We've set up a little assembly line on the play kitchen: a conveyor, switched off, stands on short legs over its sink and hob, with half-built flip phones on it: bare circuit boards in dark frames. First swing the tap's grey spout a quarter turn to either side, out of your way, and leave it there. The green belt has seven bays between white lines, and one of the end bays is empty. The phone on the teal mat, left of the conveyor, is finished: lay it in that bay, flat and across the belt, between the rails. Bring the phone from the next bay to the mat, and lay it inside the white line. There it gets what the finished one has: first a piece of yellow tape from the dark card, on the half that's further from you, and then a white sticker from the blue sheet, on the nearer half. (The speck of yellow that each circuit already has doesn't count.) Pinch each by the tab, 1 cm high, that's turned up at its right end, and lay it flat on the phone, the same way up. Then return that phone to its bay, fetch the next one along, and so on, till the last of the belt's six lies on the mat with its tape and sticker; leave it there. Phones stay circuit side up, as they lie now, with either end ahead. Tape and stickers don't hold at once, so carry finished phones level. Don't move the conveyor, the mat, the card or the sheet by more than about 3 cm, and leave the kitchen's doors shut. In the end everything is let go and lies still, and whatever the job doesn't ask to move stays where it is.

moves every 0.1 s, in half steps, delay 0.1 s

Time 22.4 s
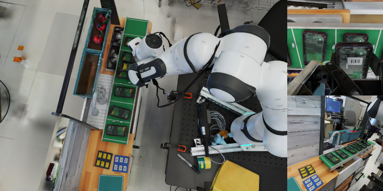C576 R488788363477597505485501401059e562643308

R493528646
R496528640
R498528637
R501526636497498500490
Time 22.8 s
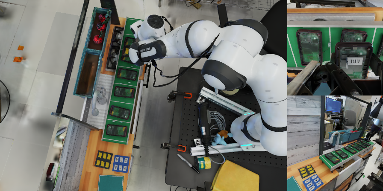C576 R490789384476597505484501401059e563650317

R501526636
R501526636
R501528636
R501528636
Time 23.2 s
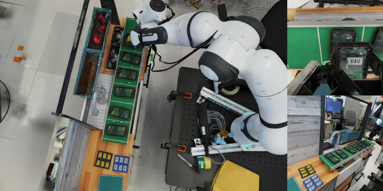C576 R493790403477597505482501402059e564658325

R501534627
R500538618497498500490
R498548598
R496556582
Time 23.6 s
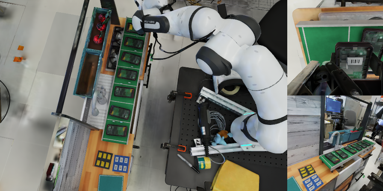C576 R495791420477597505482500402059e566668332

R493562556
R493566538
R492562522
R493556515
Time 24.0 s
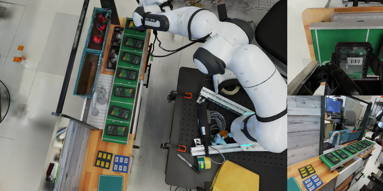C576 R495798428477597505482501402059e566679336

R494548513
R497540513
R499534514
R500530513
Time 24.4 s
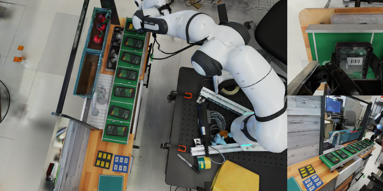C576 R494803428477597505483501401059e566684337

R502526514
R501522511
R501520511
R502518510
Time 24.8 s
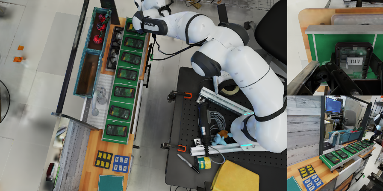C576 R494805428477597505483501401059e566686337

R502516510
R504516508
R504514508
R500512510
